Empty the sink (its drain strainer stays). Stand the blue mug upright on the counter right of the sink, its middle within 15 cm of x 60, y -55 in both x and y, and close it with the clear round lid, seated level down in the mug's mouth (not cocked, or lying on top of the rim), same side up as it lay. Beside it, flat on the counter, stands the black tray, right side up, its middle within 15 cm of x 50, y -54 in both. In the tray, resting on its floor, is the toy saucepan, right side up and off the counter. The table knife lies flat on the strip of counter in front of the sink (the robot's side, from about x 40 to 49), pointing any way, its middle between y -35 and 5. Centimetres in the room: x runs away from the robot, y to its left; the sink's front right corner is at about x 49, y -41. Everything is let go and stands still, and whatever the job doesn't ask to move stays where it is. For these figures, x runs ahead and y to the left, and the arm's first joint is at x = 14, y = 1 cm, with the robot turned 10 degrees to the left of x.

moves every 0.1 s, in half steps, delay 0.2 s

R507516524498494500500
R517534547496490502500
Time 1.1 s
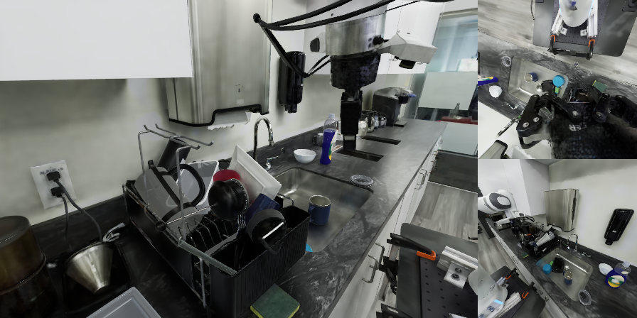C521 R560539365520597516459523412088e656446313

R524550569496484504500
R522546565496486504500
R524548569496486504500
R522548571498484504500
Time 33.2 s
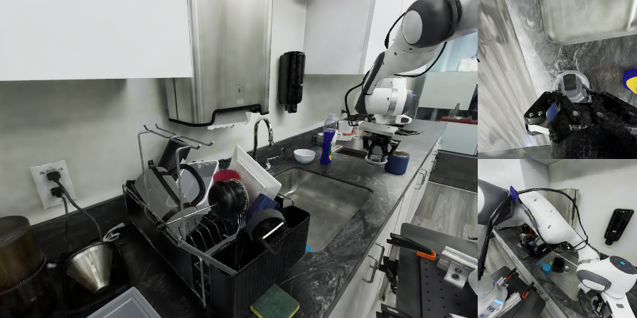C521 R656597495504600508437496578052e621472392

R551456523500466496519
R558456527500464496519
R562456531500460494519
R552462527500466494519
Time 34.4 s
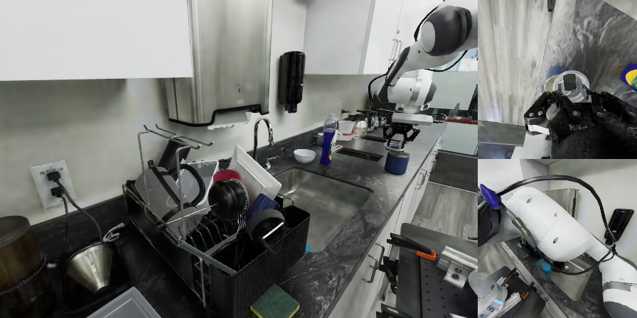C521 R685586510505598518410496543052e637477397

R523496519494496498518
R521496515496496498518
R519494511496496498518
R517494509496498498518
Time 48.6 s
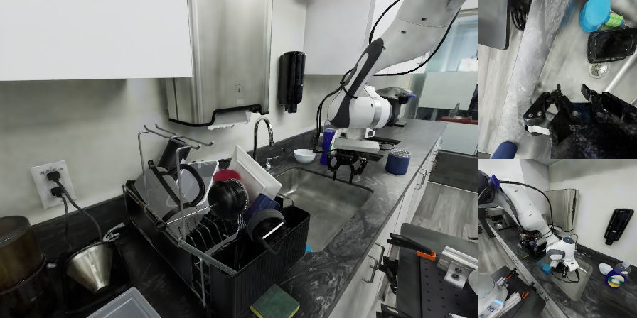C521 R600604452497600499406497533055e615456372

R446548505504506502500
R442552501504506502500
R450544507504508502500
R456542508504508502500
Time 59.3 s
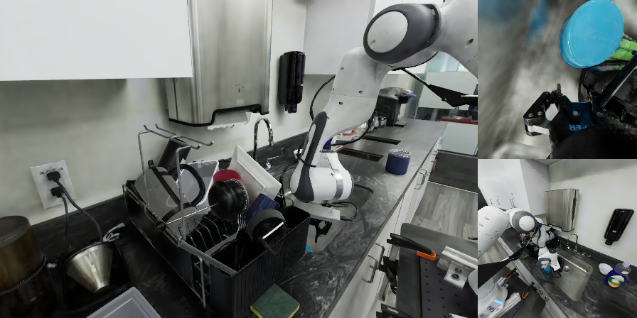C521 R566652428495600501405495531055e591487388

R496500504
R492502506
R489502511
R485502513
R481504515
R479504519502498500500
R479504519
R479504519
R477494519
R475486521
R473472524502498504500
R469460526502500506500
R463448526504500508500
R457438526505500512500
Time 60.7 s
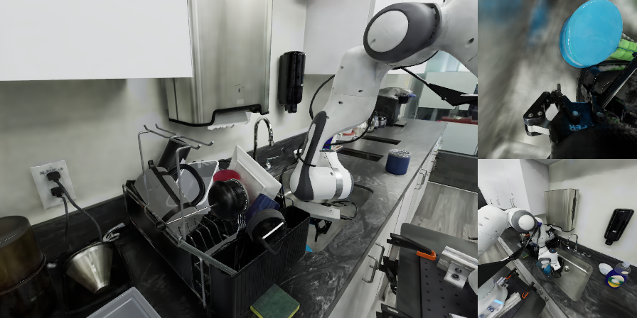C521 R566651428495600501405495530055e591486387

R445430519507504516500
R433424514507506522500
R422424508509510524500
R414426509511514525500
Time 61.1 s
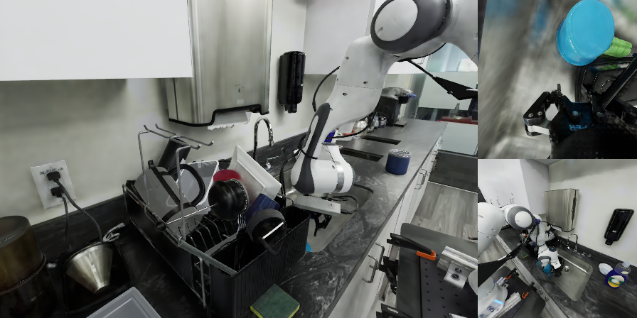C521 R564645429493600502405492531055e593482386

R409430513513518525500
R405436517515520525500
R403442523515520525500
R401446530515522525500
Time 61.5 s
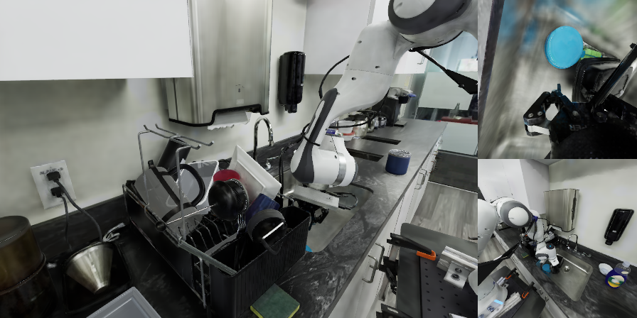C521 R557635427483598505408483536055e600475385

R398452538515524525500
R396456546515526525500
R397464552515528525500
R397472558515528525500
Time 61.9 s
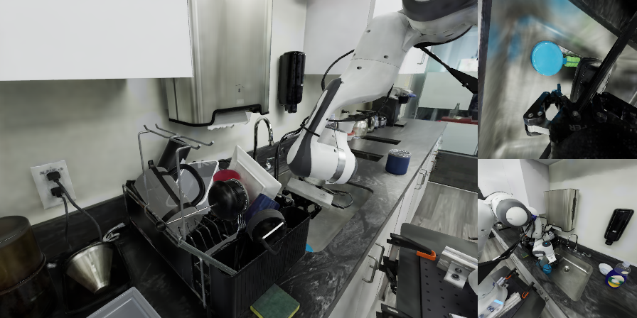C521 R548627425474596511413472541055e604472385

R423490554509524520500
R435508552507522518500
R449520547505520514500
R454528541503520514500
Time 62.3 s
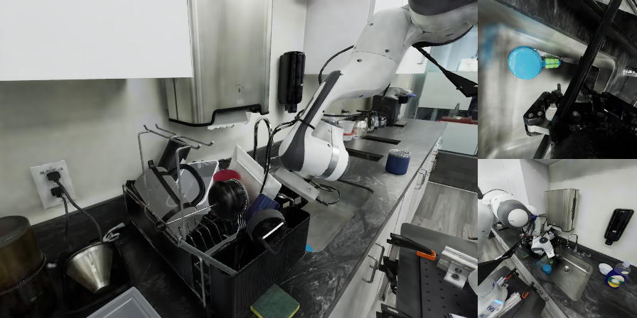C521 R535618429466592521420460544055e605472385

R468536532499516510500
R473542528498514508500
R479544525496512508500
R481548525496510508500
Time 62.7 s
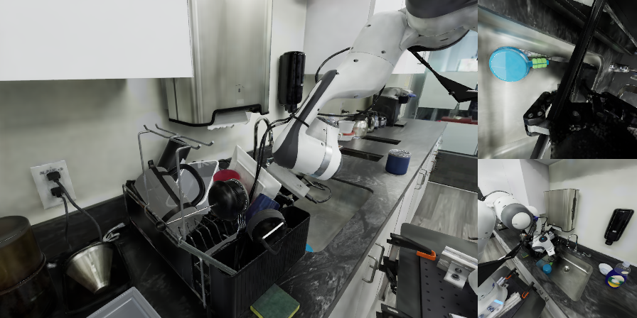C521 R529614433462588527424453546055e605474387

R483550521496508506500
R485552519496508506500e492554537
R487552517496508506500
R489554513496508506500
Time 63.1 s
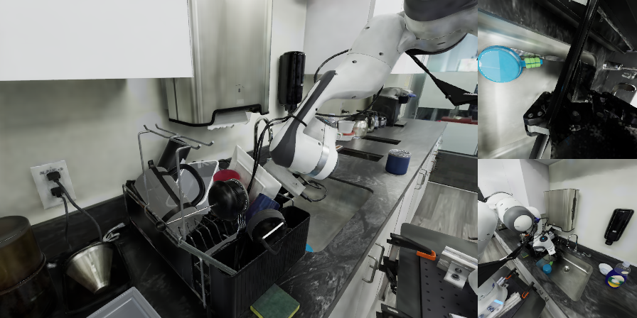C521 R525612436459586529427450546055e605475388

R494558508494508502500
R500560502492508502500
R504560500490508501500
R506562498490506501500
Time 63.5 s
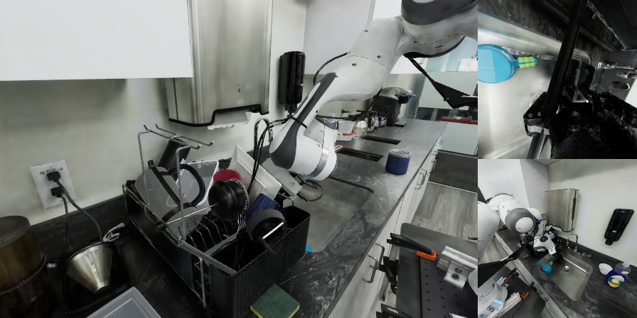C521 R523611438457585532428447545055e605476389

R506562496490506501460
R508562496490506501460
R508564496490506499460
R514570491488506499460
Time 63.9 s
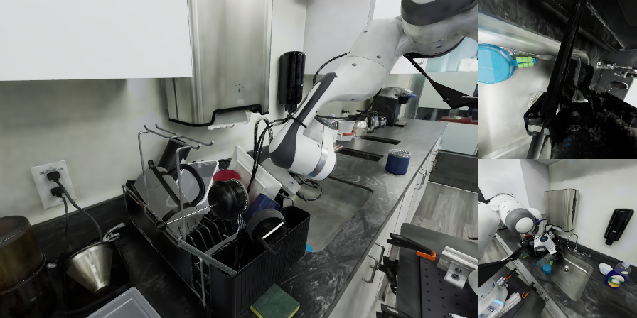C521 R523611438457584532429446545053e605477390

R517576489486506497466
R521580489486506497475
R523584489486506495482
R523584487486506495482
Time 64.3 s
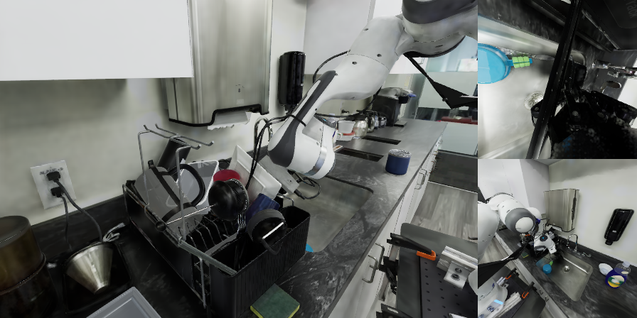C521 R521608439455583534429444544018e605476389

R523584487486506495482
R523584487486506495490
R523584487486506495490
R523584487486506495490
R523584487486506495490
R523584487486506495490
R523584487486506495490
R523584487486506495490
R523584487486506495490
R523584487486506495490
R523584487486506495490
R523584487486506495490
R523584487486506495490
R529558484486504493490
R533530480485502489490
R539504474487500485490
R544480471487498481486
R545454473491496480493
R539428478495494482495
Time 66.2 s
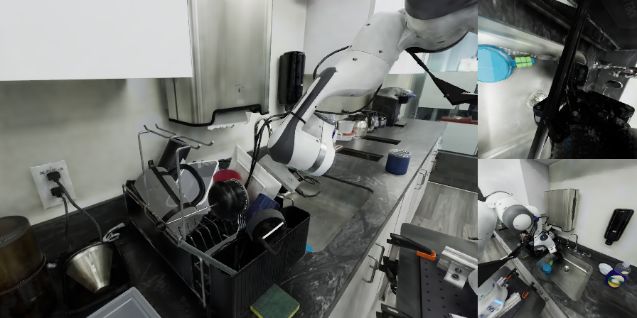C521 R523608438458585531428448545006e604473386

R545414485499492480500
R539430488499494484500
R548432493499494480496
R541456490497498486496
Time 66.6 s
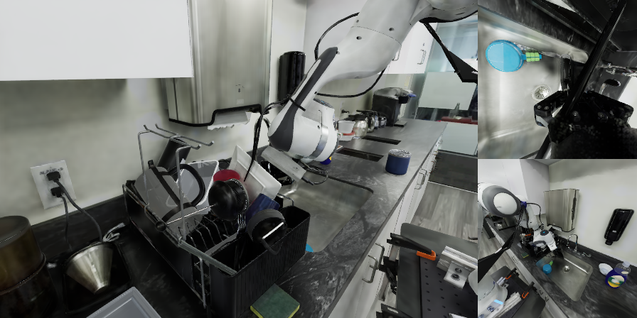C521 R527600438465589529421455542004e601463372

R558460505497492478496
R554470505497494480496
R575460518498490470496
R590448527500484464496
